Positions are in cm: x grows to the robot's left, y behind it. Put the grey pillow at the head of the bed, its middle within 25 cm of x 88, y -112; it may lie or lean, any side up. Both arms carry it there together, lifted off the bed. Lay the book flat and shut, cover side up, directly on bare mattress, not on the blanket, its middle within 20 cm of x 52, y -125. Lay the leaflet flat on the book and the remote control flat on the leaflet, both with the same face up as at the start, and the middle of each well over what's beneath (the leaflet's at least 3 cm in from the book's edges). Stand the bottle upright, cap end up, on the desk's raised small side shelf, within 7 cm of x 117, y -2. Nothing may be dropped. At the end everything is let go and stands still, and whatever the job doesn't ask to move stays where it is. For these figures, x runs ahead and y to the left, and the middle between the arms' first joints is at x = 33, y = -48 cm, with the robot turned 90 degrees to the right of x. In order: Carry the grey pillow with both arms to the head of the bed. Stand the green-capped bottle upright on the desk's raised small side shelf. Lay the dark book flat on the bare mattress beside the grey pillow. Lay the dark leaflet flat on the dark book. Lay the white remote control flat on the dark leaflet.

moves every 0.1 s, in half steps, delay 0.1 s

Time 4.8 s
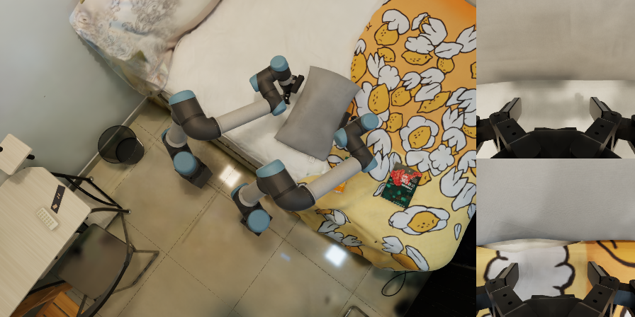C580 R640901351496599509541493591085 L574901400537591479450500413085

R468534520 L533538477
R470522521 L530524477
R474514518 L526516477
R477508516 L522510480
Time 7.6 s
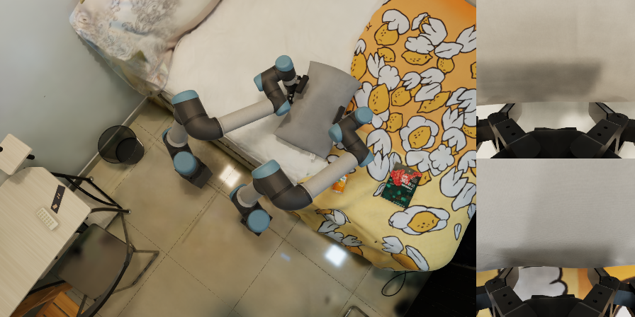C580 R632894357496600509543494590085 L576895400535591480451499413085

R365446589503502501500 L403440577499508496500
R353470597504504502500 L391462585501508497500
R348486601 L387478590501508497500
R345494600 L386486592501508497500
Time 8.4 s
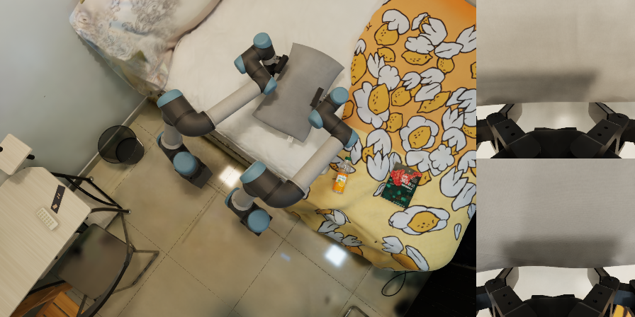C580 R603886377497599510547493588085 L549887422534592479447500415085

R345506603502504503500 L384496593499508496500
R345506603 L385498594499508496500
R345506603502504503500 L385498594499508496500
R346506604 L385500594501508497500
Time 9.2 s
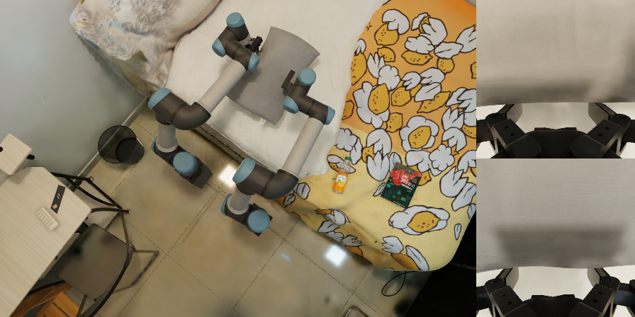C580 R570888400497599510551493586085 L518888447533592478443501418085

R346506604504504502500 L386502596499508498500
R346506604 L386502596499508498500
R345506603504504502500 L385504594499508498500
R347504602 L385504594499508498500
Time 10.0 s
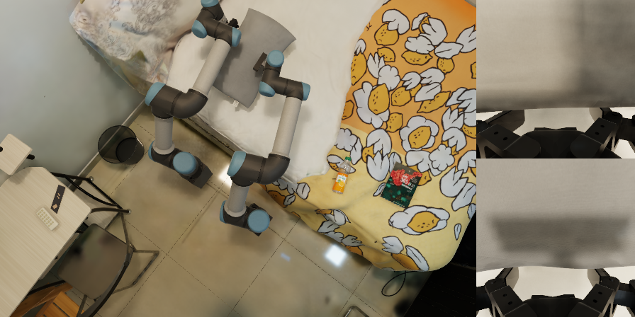C580 R537891423497599512555492583085 L489889471532592477439502421085

R365530589503504501500 L395532587500506500500
R378548580 L407550577499506498500
R399568565 L427570560
R414584555 L441586548
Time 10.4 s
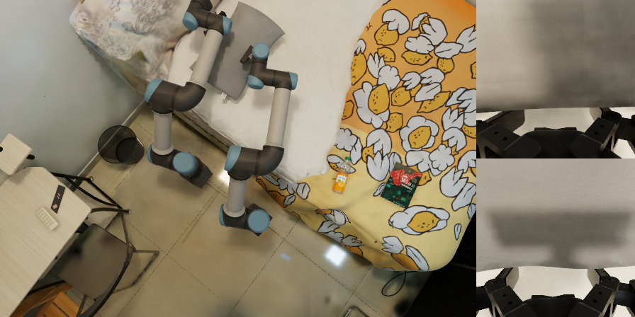C580 R522894434497599512556492582085 L475892483532592477437502422085

R434580541 L461584535
R450572530 L474576523
R465558520 L488564511
R475548513 L498554504
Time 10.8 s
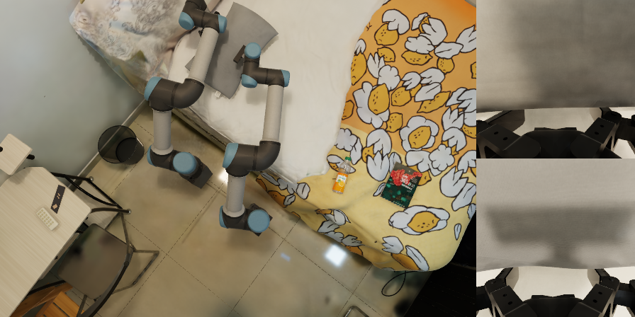C580 R516903438498599512557491582085 L468900488532592477437503423085

R480534509 L503540501
R483522507 L506528498
R483512504 L507518495
R485506503 L508512494
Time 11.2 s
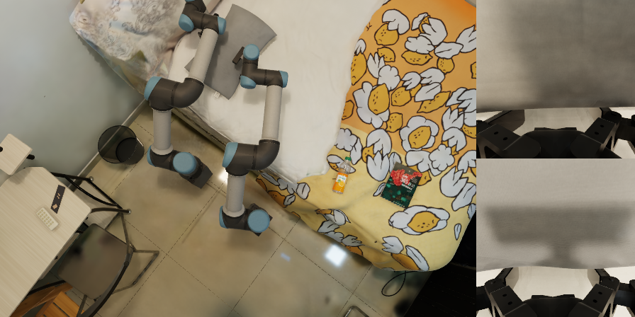C580 R514908440498599512557491582085 L467906489532592477437503423085

R485504503 L508508494
R485502503 L508508494
R485502503 L508506494
R485502503 L508506494
R485502503 L508506494
R485500503 L508506494
R485500503 L508506494
R485502503 L508506494
R485502503 L508506494
R485502503 L508506494
R494500495 L501506502
R501498484 L494504509
R514492471 L483500521
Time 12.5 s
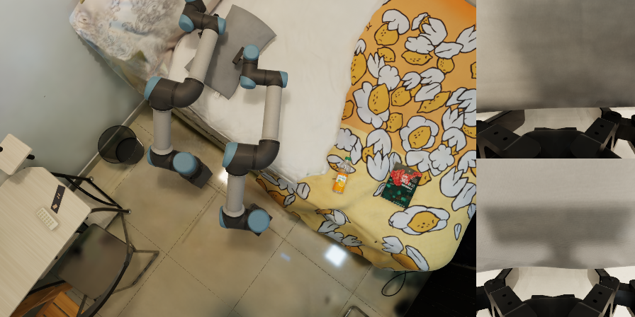C580 R514909440498599512557491582085 L467906489532592477437503423085

R526484460 L476492532
R539458451 L474468533
R551432443 L476444529
R568402423501504502500 L482402523
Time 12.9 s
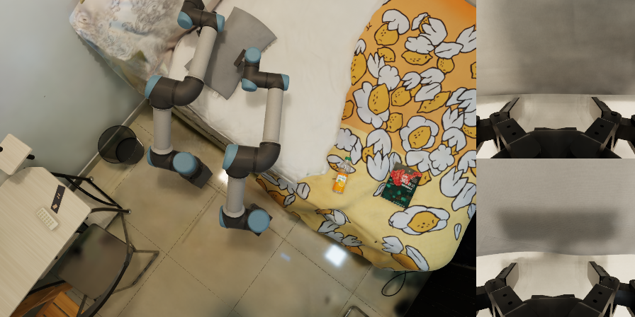C580 R516908436497599512556491582085 L465906492532592476436502423085

R582380404501508502500 L485366517
R605392374499518503500 L494340502498498501500
R622410350499526503500 L502326489496496501500
R634438329497536502500 L520340455491490501500
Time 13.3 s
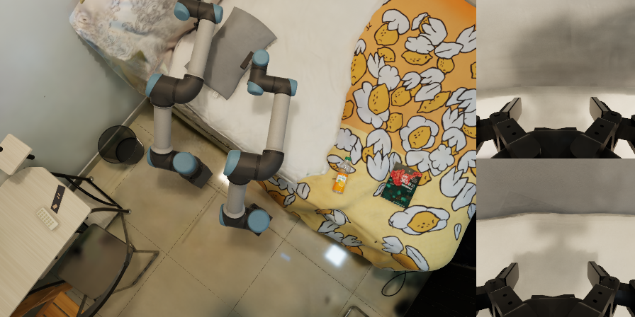C580 R526896425497599513559491580085 L463890494532592476436502423085

R642458316497542502500 L538358425486484500500
R645472309497546502500 L564392385478476500500
R647478305497548502500 L583416357473468499500
R648482302497548502500 L599432334468464500500
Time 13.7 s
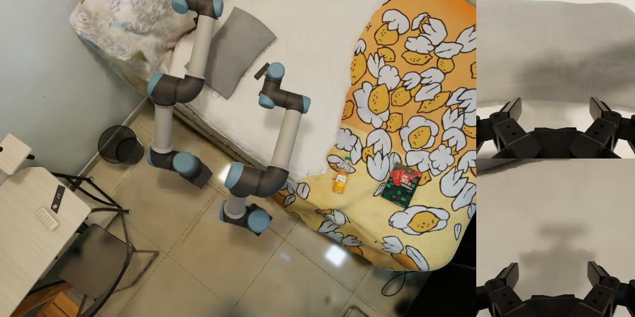C580 R540890407498599512569493572085 L465875489533591474440499420085

R649484301497548502500 L606444319466462500500
R649484301495548503500 L610450311464460498500
R648486302494548502500 L611454309464460498500
R647486301494548502500 L611456306464458498500
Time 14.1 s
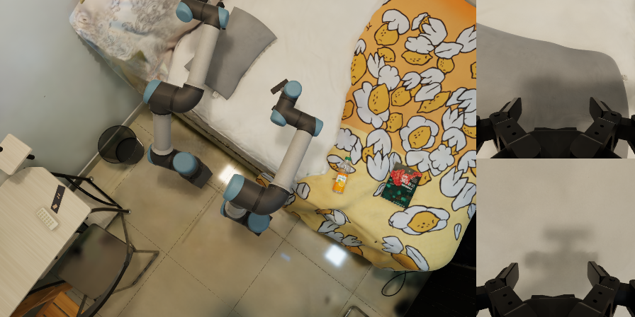C580 R560887381499599510583495555085 L479866467538586467455486412085

R647486301494548502500 L611456306464458498500
R647486301495550503500 L611456306464458498500
R647486301497550502500 L611456306464460498500
R647488301497550502500 L611456306463460499500
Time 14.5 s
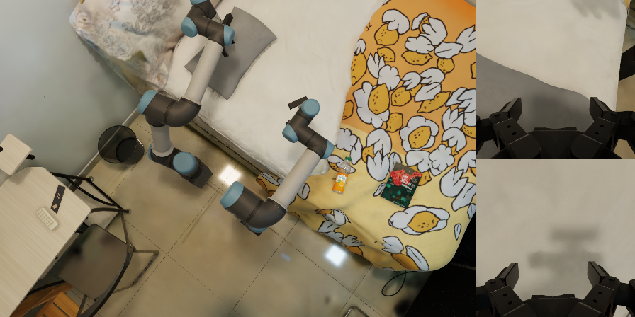C580 R579885358500600508593497537085 L492861444546580462471473408085

R645488299497548502500 L611458306463460499500
R644488300494548502500 L609458307463460499500
R644488300494548502500 L609458307463460499500
R644488300494548502500 L609458307464460498500
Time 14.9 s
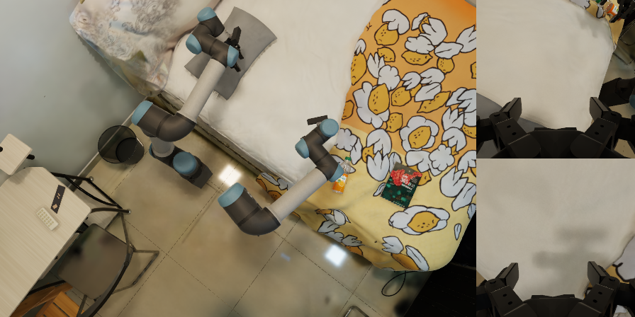C580 R597884335501600506598498518085 L505855421553574459486459410085

R644486300495548503500 L609458307464458498500
R644486300495548503500 L609458307464458498500
R644486300495548503500 L608458308463460499500
R636486313495546503500 L598460322466464500500
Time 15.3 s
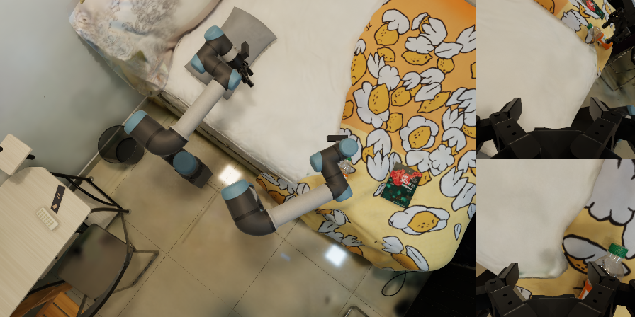C580 R615882311501600503600499498085 L519850399561568458502447415085

R626486327496542501500 L590464338470468499500
R600490360496534501500 L569472372474474498500
R577492390497526499500 L552478400482480498500
R550494429498516501500 L532486434487488499500
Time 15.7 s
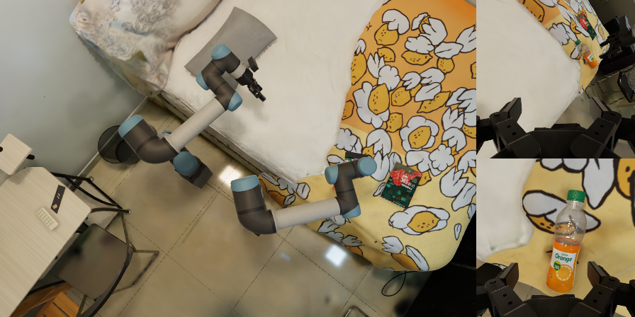C580 R630881291500600501598500480085 L530846380567562459513436424085

R531496457500510500500 L519492460493492500500
R517498476 L508498477
R508498487 L504500488
R504500492 L502502492
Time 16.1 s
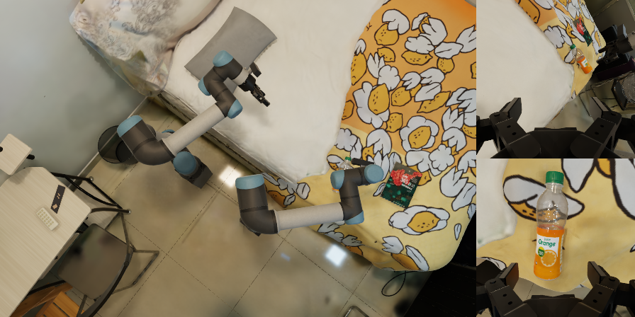C580 R634880284500600501597500475085 L533844374569561460516433427085

R502498496 L501502494
L501502494
hold
hold
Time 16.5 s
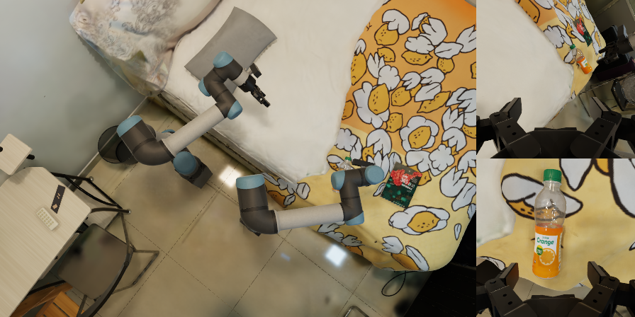C580 R635880284500600501597500475085 L533844373569561460517433428085

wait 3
R495510496502502499500
R492520491506504498500
R480552478514510495500
R467580467523516494500
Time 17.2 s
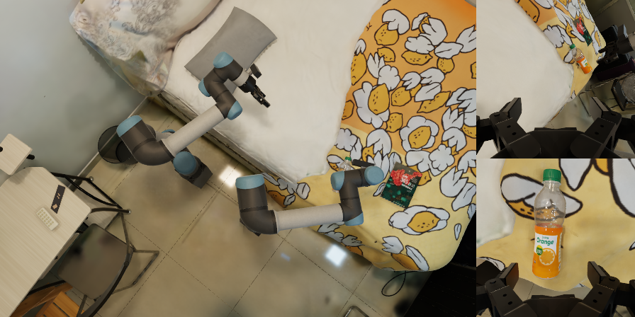C580 R634881283501600502597500474085 L533845373569561460517433428085

R467602467523518494500
R470618474520516494500
R480614485514512495493
R488610496508506497493
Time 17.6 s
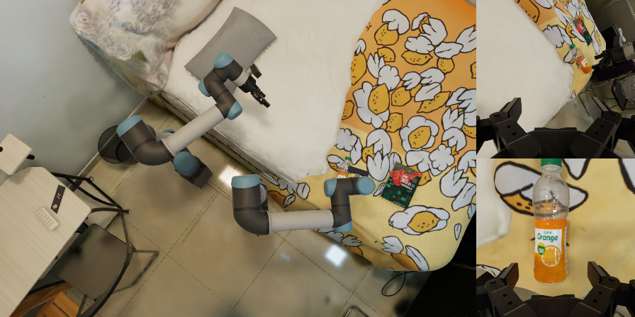C580 R632890280503599510595500469085 L533845373568561460517433428085

R494592502504504499487
R496576505503502501487
R498554504503502501489
R497536502501500502490
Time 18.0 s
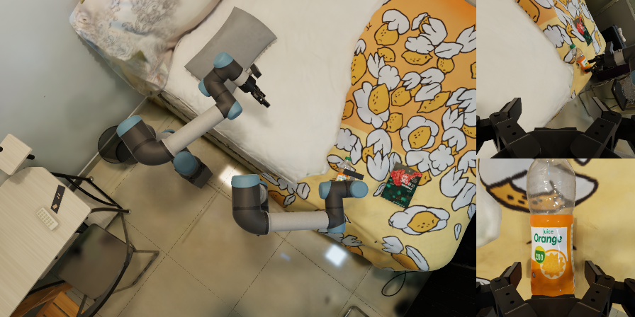C580 R631901280505599513594500466078 L533845373568561460517433428085

R498522501501500502490
R497514499500500500491
R497510499500500500466
R497508499500500500467
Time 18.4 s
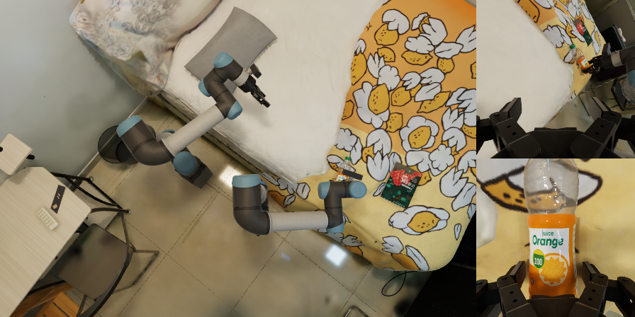C580 R631905280505599514594500466066 L533845373569561460517433428085

R497506499498500501460
R497504499498500501460
R497492499499500503460
R497478499499500503460
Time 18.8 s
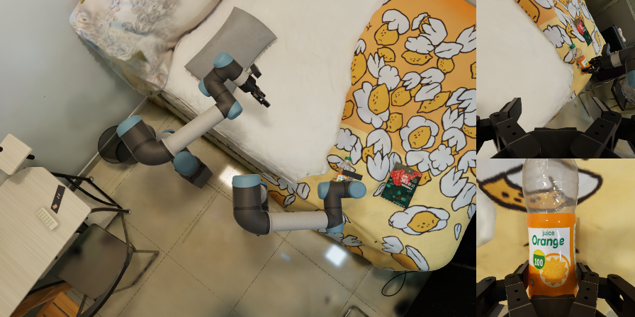C580 R631905280506599513594499466051 L533845373569561460517433428085

R497442502501500502460
R497408502501500502460
R484388516504500502490
R471378528508500504490
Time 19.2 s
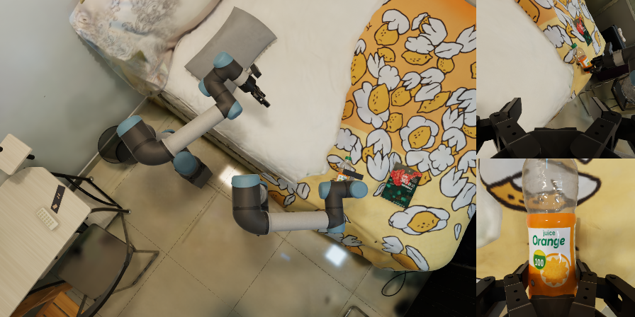C580 R630901280504599514594501466051 L533845373569561460517433428085

R436394559518498512490
R406414585527498518490
R375432614536498524490
R353446632541498528490
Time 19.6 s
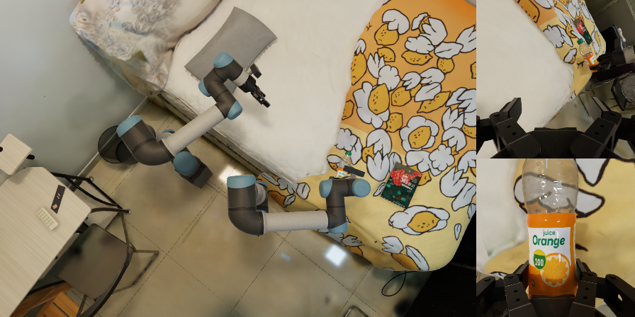C580 R624889285500598520594507466051 L533845373569561460517433428085

R339452643545496530490
R331456649546496531490
R326460653547496533490
R324462654547496533490
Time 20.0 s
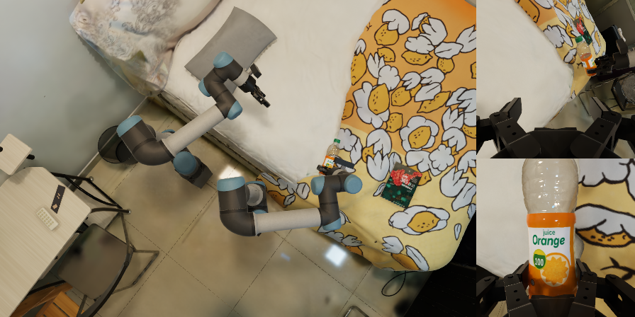C580 R606884302488592537593524470051 L533845373569561460517433428085

R323462652547496533490
R323464652547496533490
R323462652547496533490
R322462650548496535490
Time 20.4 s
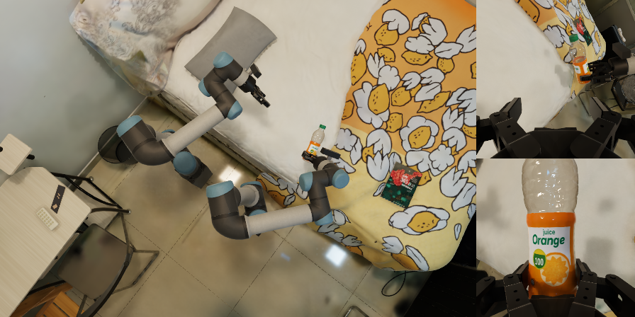C580 R585880320476581554589541478051 L533845373569561460517433428085

R322462650548496535490
R324462649548496535490
R336466639543496531490
R349468627539496529490
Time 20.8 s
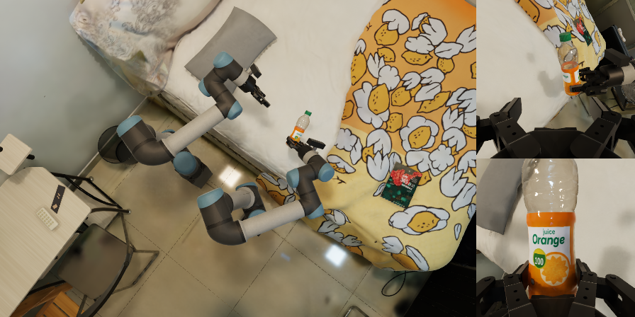C580 R565876339465564568582556489051 L533845373569561460517433428085

R379472599530496523490
R405478573524496517490
R437484546516498513490
R461490527510498508490
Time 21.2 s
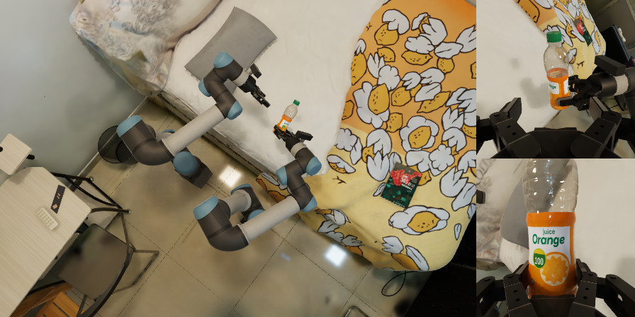C580 R550873352458550576576565499051 L533845373569561460517433428085

R479492515505500504490
R489496508
R493496505
R495496503
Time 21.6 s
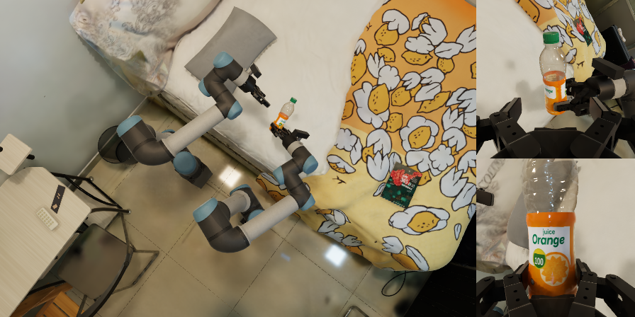C580 R546872354457547577574567501051 L533845373569561460517433428085

R497498502
hold
hold
hold
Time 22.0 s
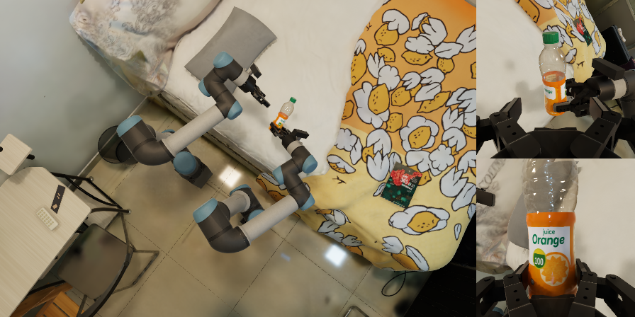C580 R546872354457547577574567501051 L533845373569561460517433428085

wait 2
L509510496
L519518489
L548546474497498499500
L574570459496496498500
L589584450496494498500
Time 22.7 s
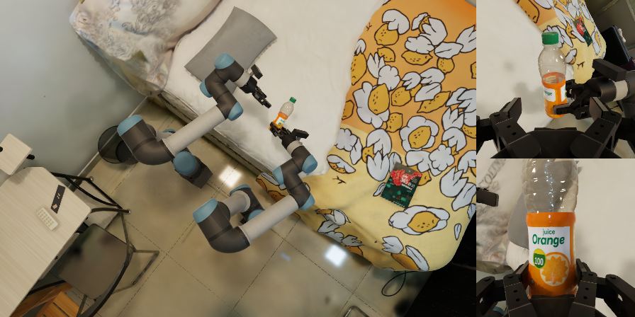C580 R546872354457547577574567501051 L535846373569560460517433428085

L599592443496496498500
L595588444497496499493
L588582448497498499493
L574568456498498501487
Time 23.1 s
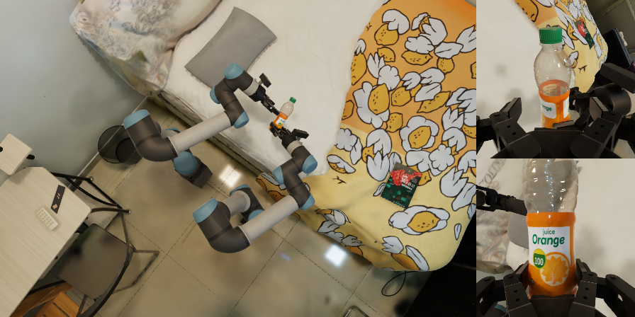C580 R546872354457547577574567501051 L547856366570559460517432429085

L560556463498500501487
L541538474500500500485
L525526483500500500489
L513516491500500500486
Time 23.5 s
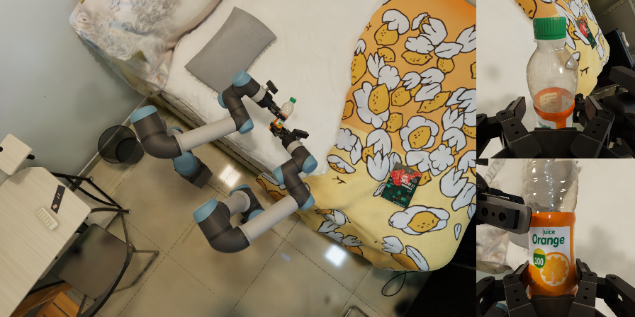C580 R546872354457547577574567501051 L554863362571559461518431429074

L505510494500500500489
L502508496500500500461
L502506496498500501463
L502506499498500501460
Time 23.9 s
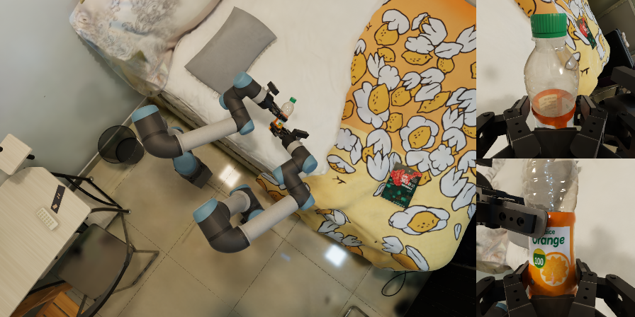C580 R546872354457547577574567501051 L555864361571558461517431429064

L502504499499500503460
R500498500 L500502500500500500460
L500502500500502500460
R500496500500498500514 L500502500500502500460
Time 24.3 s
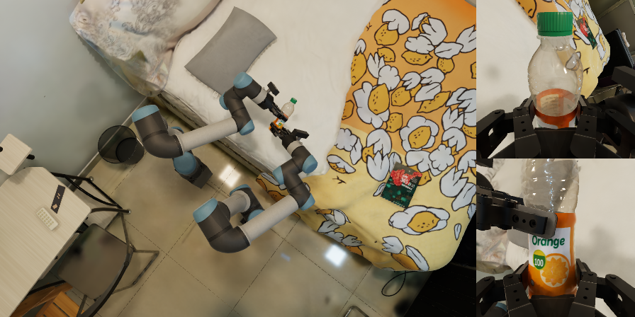C580 R546872354457547577574567501051 L555864361571559461518431430047

R500496500500498500514 L500502500500502500460
R500496500500498500531
R498496501502500499531
R506488488502500499531
